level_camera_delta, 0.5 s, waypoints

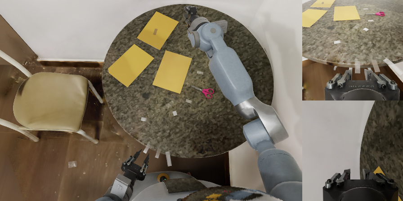R 151 801 719, -17 50 85, 10 86 -50, 29. L -26 901 110, 36 64 68, 89 -1 -46, 31. Camera 913, 0 94 35, 100 0 0

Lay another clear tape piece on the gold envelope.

R500500500500500500501 L502508508501500500501
